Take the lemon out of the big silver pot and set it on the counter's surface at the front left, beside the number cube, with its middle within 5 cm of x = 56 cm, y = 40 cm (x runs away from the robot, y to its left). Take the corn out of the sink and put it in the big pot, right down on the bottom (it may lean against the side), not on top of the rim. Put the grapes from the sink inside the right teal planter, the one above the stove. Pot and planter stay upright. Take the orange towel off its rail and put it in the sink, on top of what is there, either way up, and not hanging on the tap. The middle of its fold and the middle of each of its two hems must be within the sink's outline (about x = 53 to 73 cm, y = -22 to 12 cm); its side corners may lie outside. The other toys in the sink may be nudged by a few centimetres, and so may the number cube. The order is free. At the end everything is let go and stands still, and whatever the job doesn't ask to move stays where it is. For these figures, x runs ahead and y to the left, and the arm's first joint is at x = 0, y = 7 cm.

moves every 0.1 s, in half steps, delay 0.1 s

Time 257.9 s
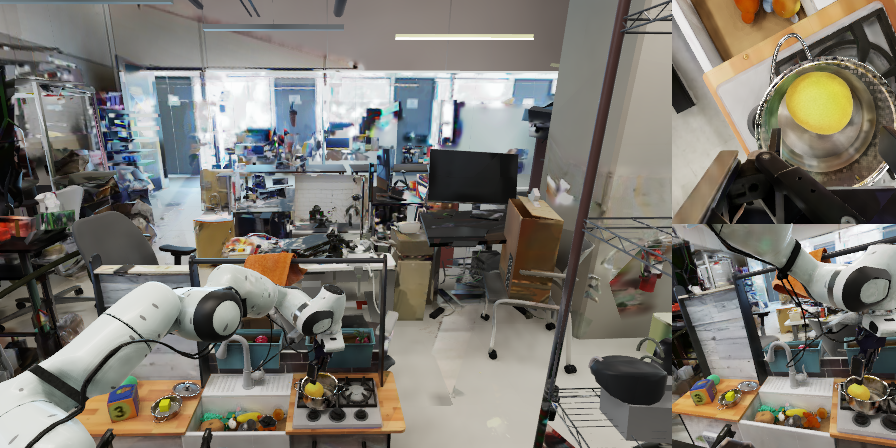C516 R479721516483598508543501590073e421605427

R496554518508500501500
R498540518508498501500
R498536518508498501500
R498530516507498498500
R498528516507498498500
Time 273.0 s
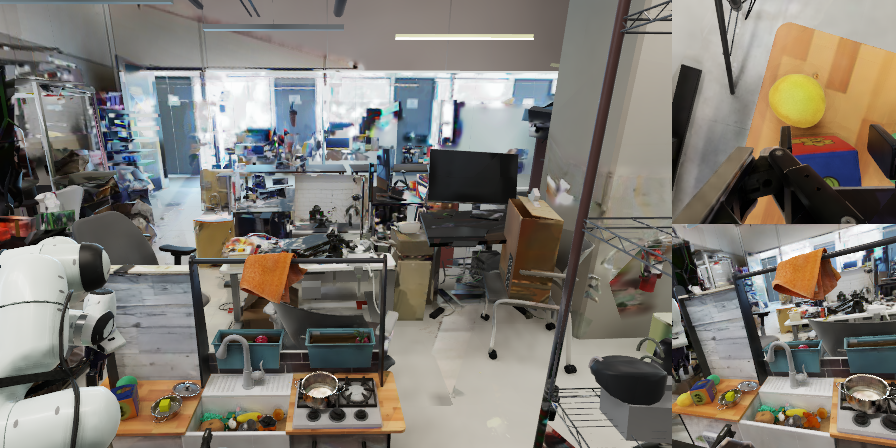C516 R302713502480598498469495595060e351576422

R585506484510494497500
R584514491511492498500
R584512497513492499500
R592508500516492497500
R575502498513492499500
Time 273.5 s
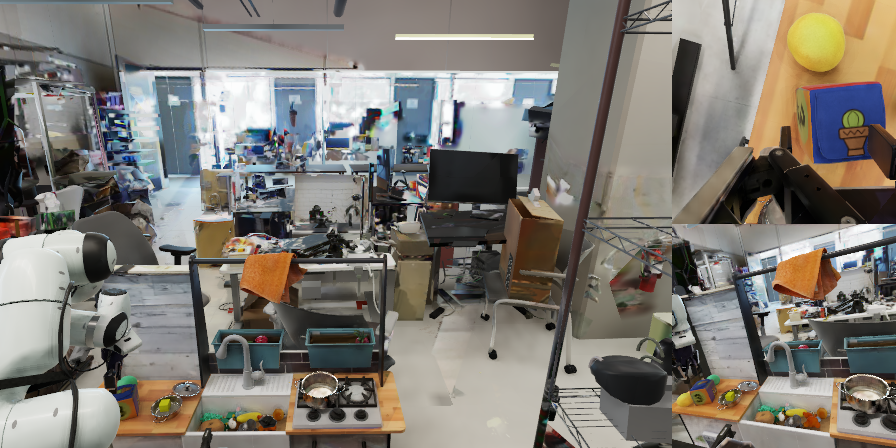C516 R318715502483599503469492595060e356571421

R578500497511492498500
R582498498514490497500
R591500502516490497500
R575500498513492499500
R578500497511492498500
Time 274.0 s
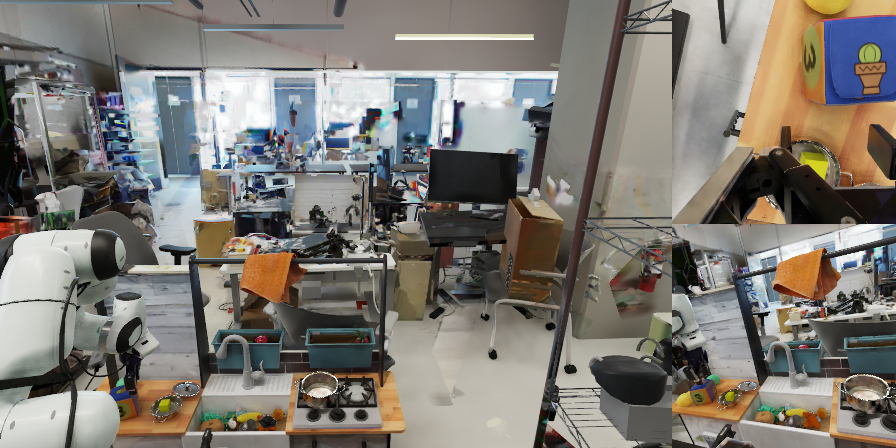C516 R333717503486599509468487594060e361569421

R580500498513492499500
R587500500516490497500
R567498497513492499500
R570500496511492498500
R573500497513492499500
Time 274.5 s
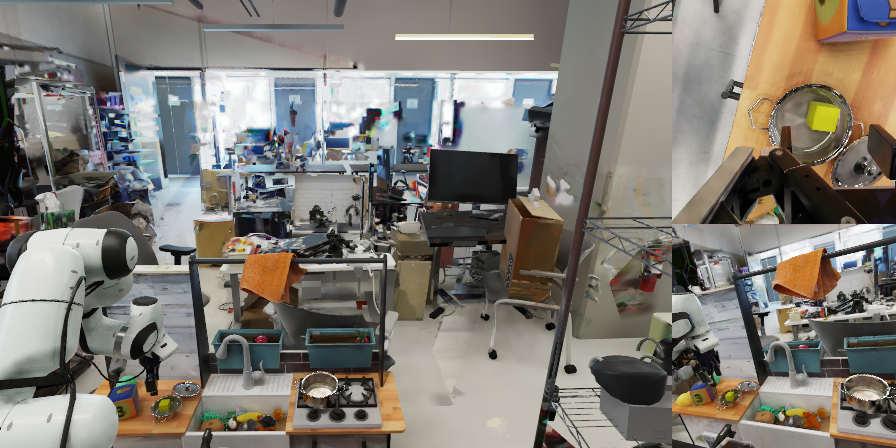C516 R348718504488598514466483593060e368569423

R584500499516490497500
R567500497513490499500
R571504499513490499500
R572508501513492499500
R581512505516492497500
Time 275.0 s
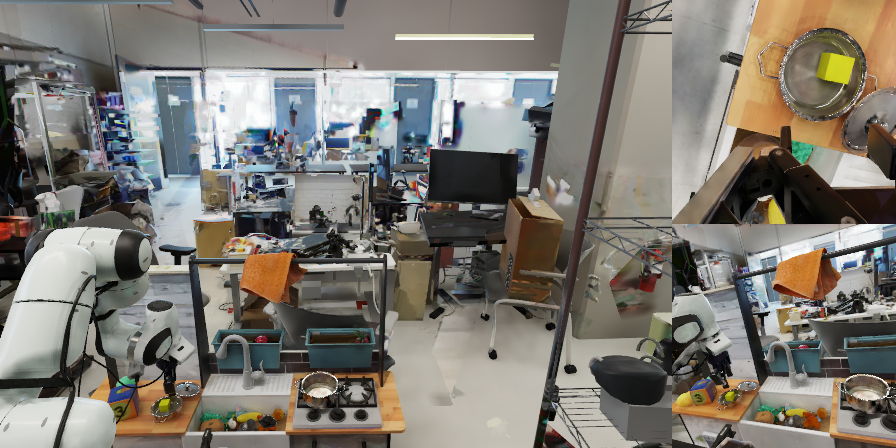C516 R363719505490597520465477591060e375569424

R563514502511492498500
R566522505511492498500
R567532510511492498500
R575538515511492498500
R560536511511492498500
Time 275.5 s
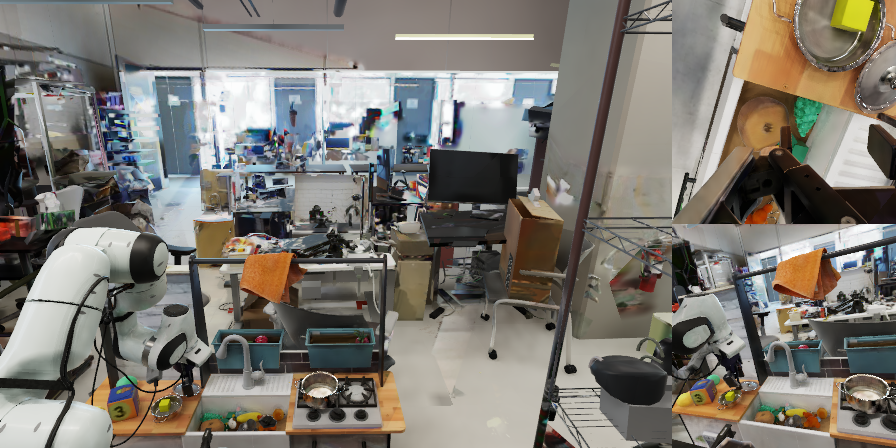C516 R377721506491597524463474589060e384570425

R563540519511492500500
R565544526511492500500
R571550533513492499500
R557542532513494499500
R560548533513494499500
